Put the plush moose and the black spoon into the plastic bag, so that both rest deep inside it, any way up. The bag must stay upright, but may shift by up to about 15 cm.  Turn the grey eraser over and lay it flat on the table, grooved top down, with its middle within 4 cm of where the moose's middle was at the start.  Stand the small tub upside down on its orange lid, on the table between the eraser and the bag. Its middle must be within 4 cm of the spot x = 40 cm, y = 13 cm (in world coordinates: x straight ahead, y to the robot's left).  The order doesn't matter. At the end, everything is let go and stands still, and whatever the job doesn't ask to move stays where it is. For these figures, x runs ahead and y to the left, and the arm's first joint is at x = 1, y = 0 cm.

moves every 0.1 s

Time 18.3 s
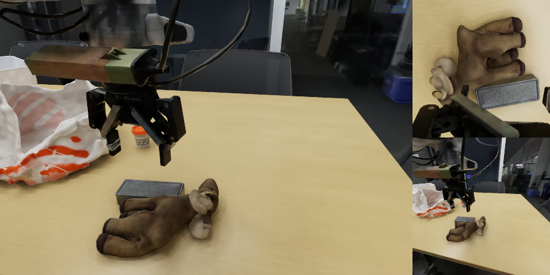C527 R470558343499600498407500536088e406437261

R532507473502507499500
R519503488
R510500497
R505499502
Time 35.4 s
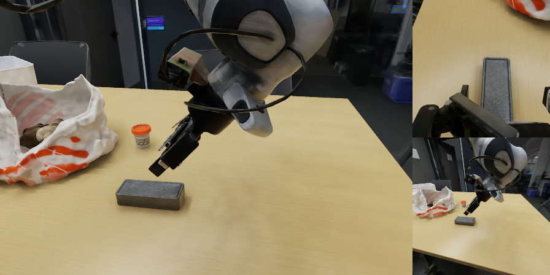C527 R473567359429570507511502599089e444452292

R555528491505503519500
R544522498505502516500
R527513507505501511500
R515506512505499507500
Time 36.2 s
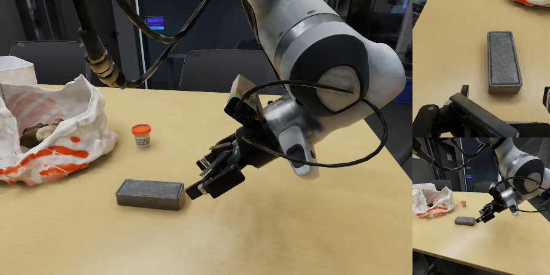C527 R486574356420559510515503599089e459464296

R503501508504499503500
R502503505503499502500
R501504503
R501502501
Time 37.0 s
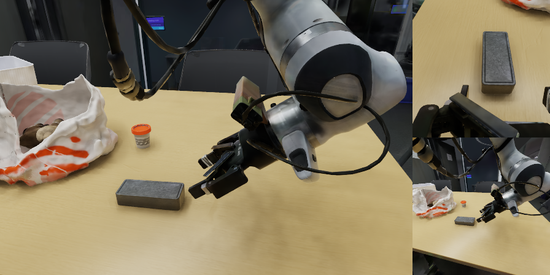C527 R487575358419557511513500599089e461466297

R499498498
R499498499
R499498499
R498499499
R498499499
R491504500499501500495
R484509501499501500495
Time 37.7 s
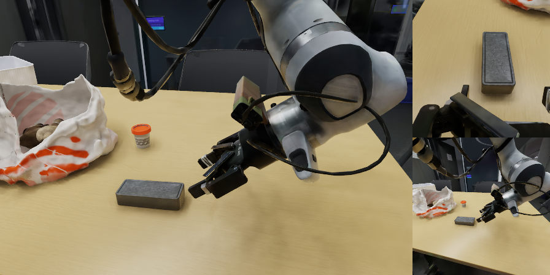C527 R486575358418557511513500599086e461466297

R471518503499501500491
R462526505499501499495
R463527505
R467524503500501497500
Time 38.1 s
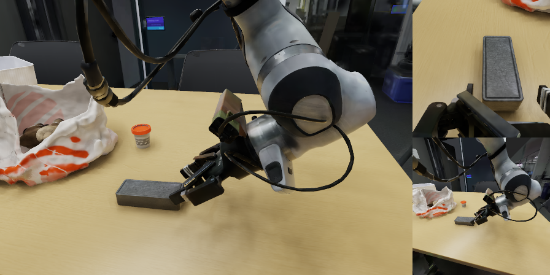C527 R478580359417555511514501599078e460466298

R478516501500501497500
R486510499501501496500
R494506499501501496500
R497504499501501496500
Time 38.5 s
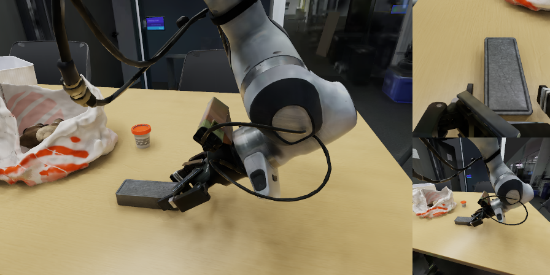C527 R473583360417555511513501599078e459465298

R498503500500501496500
R498503500500501497500
R498504500500501497500
R498504500500501497500
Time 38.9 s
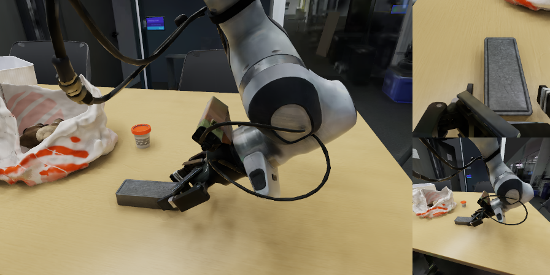C527 R473583360417555511514501599078e459465298

R498504500
R498502499
hold
hold
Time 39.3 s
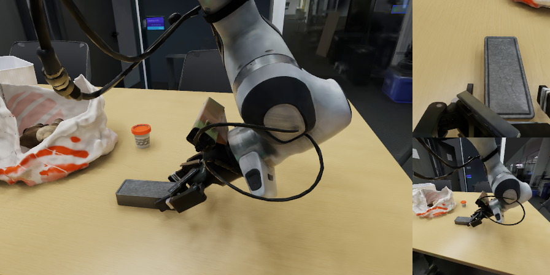C527 R472584360419557511514501599078e458464298

hold
hold
hold
hold
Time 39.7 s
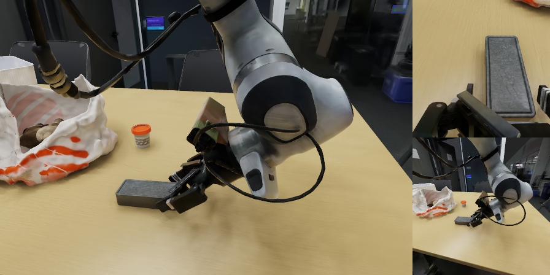C527 R472584359419557512514500599078e457463298

hold
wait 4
R501501501500500500460
R501501501500500500460
R501501501500500500460
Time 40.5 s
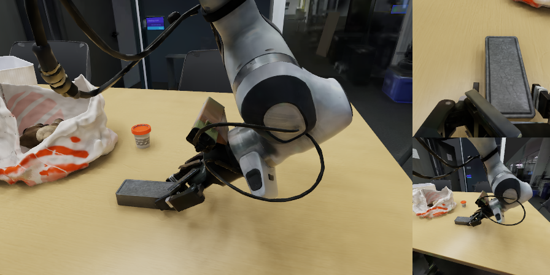C527 R472584359419557512514500599061e457463298

R501500501500500500460
R501500501500500500460
R501501501500500500460
R501501500500500500460
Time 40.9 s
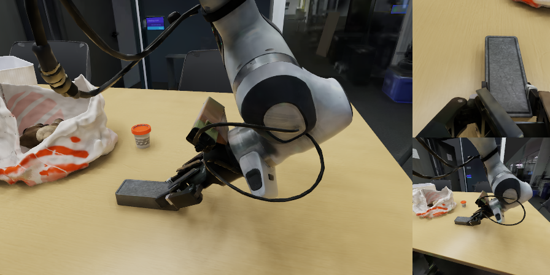C527 R472584359419557512514500599047e457463298

R501501500500500500460
R501501500500500500460
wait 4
R501492501
R501484501
R501472501499501495490
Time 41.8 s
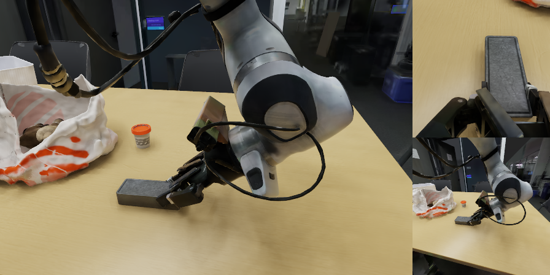C527 R473584360419557512514500599047e457463298

R499461501497501491490
R497457502495502484490
R493459500492503478490
R489466496490503474490
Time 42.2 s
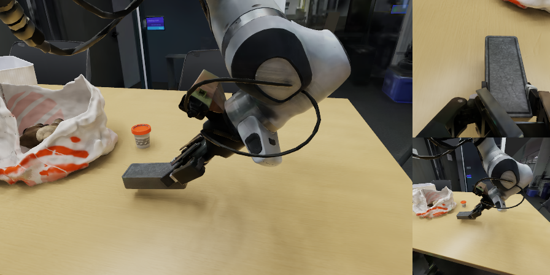C527 R475574364428568513516498599047e449455295

R487472492488503472490
R488477489488504471490
R489479488489504471490
R490480488489504472490
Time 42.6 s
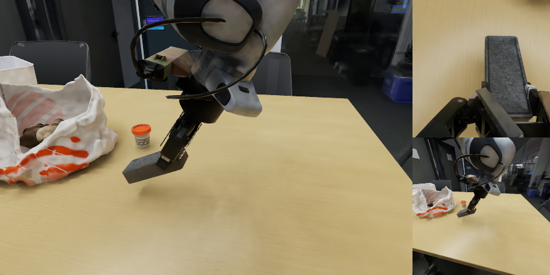C527 R474568366450586508519502598047e434446289

R491481489490504472490
R492482490490505472490
R492483491490505471490
R493484492491505471490
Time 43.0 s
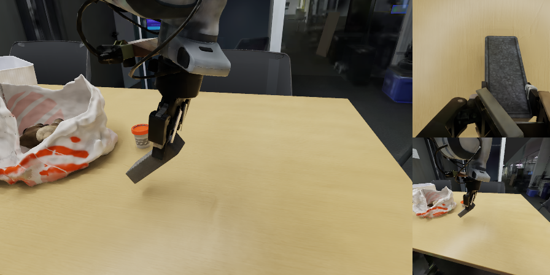C527 R473563366476597502523504597047e423441283

R493485493491504471490
R494486493492504471490
R495487494492504471490
R496489494493505471490
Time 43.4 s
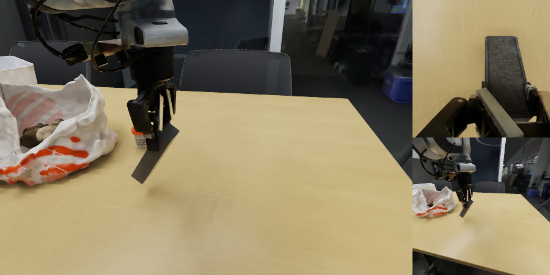C527 R472560367504600494527505596047e416439279

R497490495493505471490
R498491496493504471490
R499492497493504471490
R499494497493504471490
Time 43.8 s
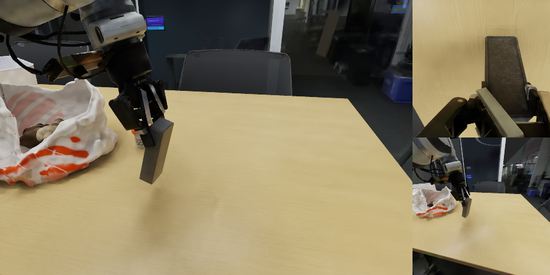C527 R471559367527595488531503595047e413438279

R500496496493504472490
R501504497494504477490
R502510498495503483490
R503512498496503488490
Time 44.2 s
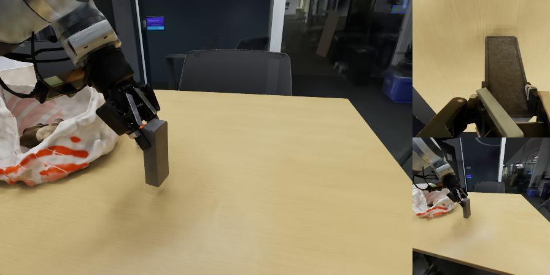C527 R470560367549586482534501594047e412439281

R505511497497502492490
R505508498498502494490
R505506499499501495490
R504505500499501496490
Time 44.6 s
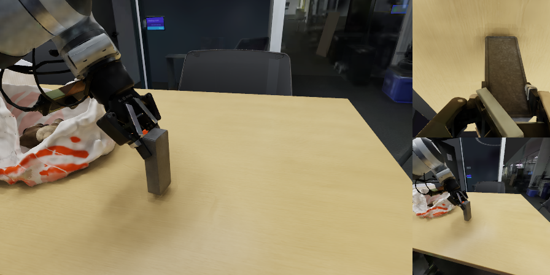C527 R470564367550584480535501594047e414440284

R504503501499501496490
R504503501499500496490
R504503502500500496490
R504502502500500496490
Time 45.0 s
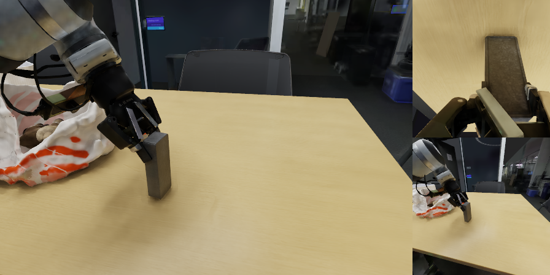C527 R470566366551584480535501594047e415440285

R504500502500500496490
R503499503500500496490
R503499502500500497490
R503499502500500497490
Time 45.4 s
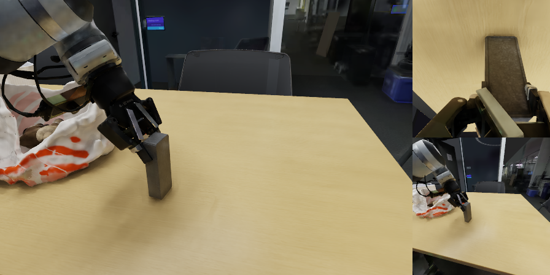C527 R471566366551583480536501593047e415440286

R503499502500500497490
R502499502
R502499502
R502499501
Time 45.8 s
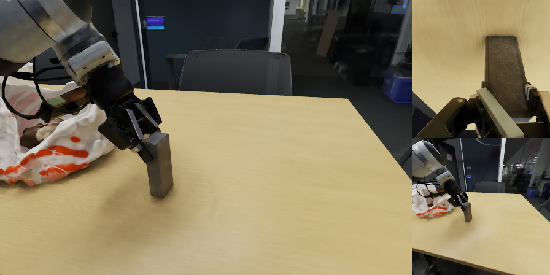C527 R471566367553583480535500594047e415440286

R502499500
R502499499
R502499499
hold
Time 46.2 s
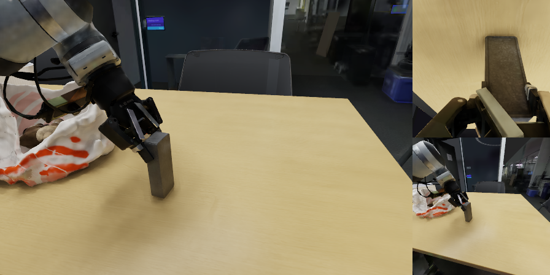C527 R471566367553582480536500593047e416440286

hold
hold
hold
hold
R499500500500499500540
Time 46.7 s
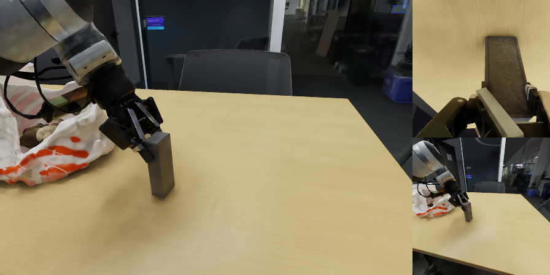C527 R471566367553582480536500593047e416440286

R500500500500499500540
R500500500500500500540
R500500499500500500534
R500500499500500500524
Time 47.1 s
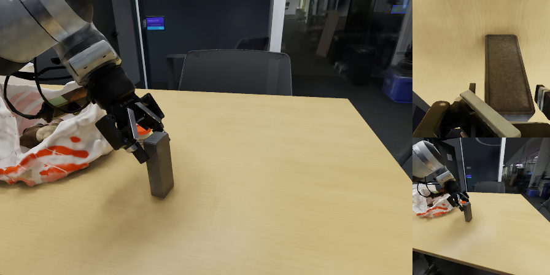C527 R471566367553582480535500594078e416440286

R500500499500500500515
R499500499500500500505
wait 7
R499499499501500504500
R499499499503500507500
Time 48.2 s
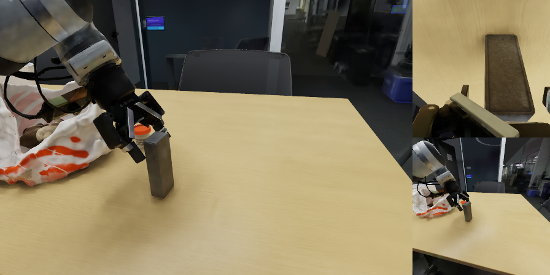C527 R471566367553582480536500593088e416440286

R499498499506500515500
R499496500509499522500
R501492500511499525500
R501490499512498525500
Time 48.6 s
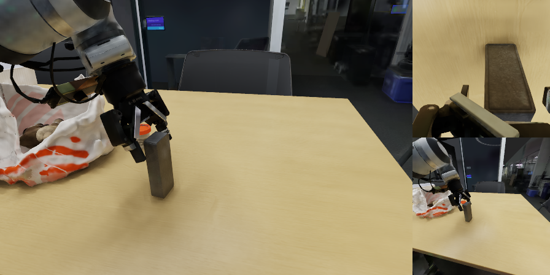C527 R471566367535592484537502593088e416440284

R500490499513498525500
R498490500513498525500
R498491500514498525500
R499491501514498524500
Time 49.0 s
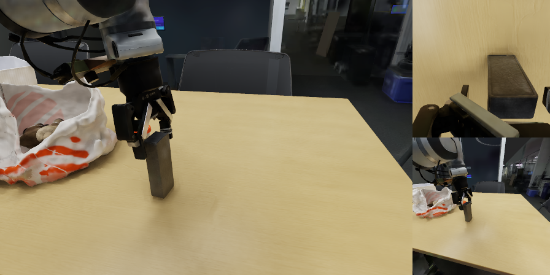C527 R470565366512599491537504593088e416439280

R501491502514499524500
R502491503514499524500
R502491504513499525500
R502492505513499525500
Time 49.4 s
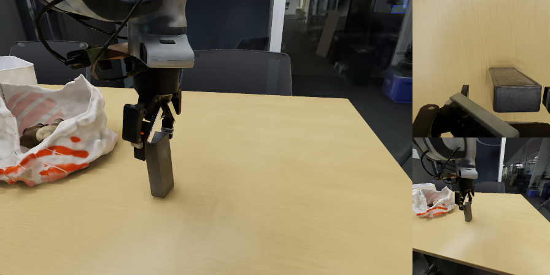C527 R470564365487599503536502593088e417439279

R503494507513499526500
R505497509513499526500
R506499510513500526500
R508501510513500526500
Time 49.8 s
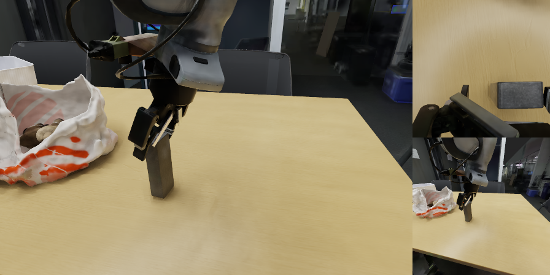C527 R468562364459590514536502593088e424440281

R508502510513500526500
R509502510513500526500
R510502511513500526500
R510502511513501526500
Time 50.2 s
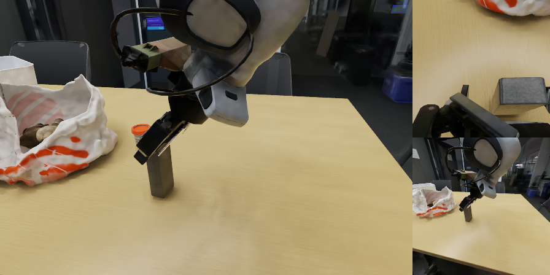C527 R468563364437575521535503594088e434445286

R511503511513501526500
R512503510514501526500
R513503510513501525500
R513504510513502524500
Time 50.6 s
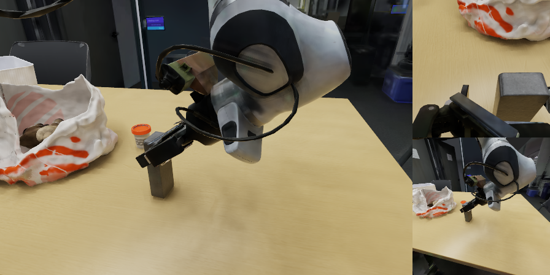C527 R467563365420553527534503594088e446452291

R513503510511502519500
R513503509509502514500
R512501509507502509500
R511498509505502504500
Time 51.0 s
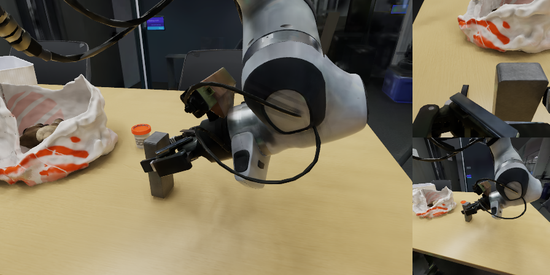C527 R468565365413539530534502594088e454458293

R510497509504502502500
R509496508503502501500
R508496507503502501500
R507498505
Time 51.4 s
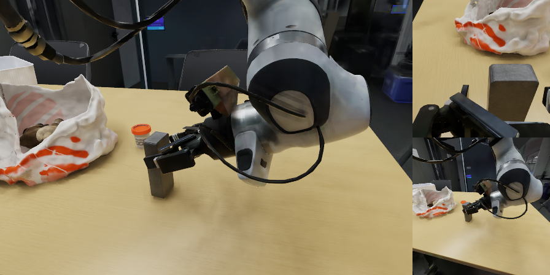C527 R469564367413538532535501594088e455459294

R505501502
R503502500
R501502499
hold
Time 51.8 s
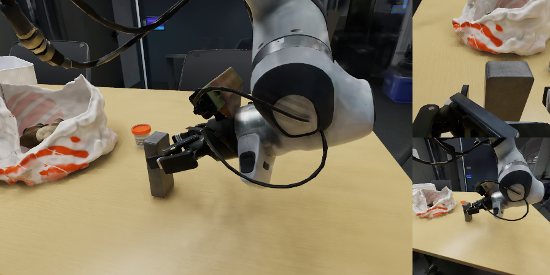C527 R471565367413537533536500593088e456460294

hold
hold
hold
R499499500500500499460
R499499500500500499460
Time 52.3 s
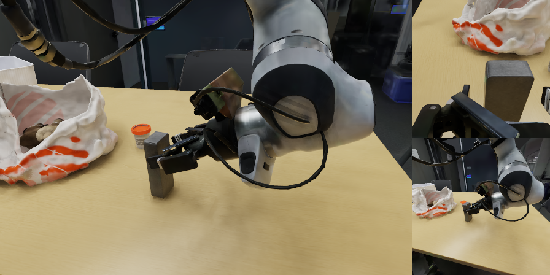C527 R471565367413537533536500593081e456460294

R499499500500500499460
R499499500500500499460
R499499500500500499460
R499499500500500499460
